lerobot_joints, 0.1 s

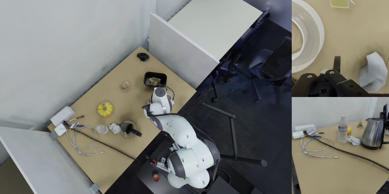R joints -4 1 -26 -140 2 143 -25, 422 -240 90, 1 0 -100, 11 99 0, 74. Camera 273 49 1300, 21 -22 -95, -75 -66 -1
{"j1.pos": -4.1, "j2.pos": 1.0, "j3.pos": -25.6, "j4.pos": -140.5, "j5.pos": 2.4, "j6.pos": 143.3, "j7.pos": -25.3, "grip.pos": 84}

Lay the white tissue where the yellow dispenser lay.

{"j1.pos": -2.9, "j2.pos": 4.7, "j3.pos": -24.3, "j4.pos": -136.2, "j5.pos": 4.0, "j6.pos": 141.7, "j7.pos": -23.0, "grip.pos": 84}
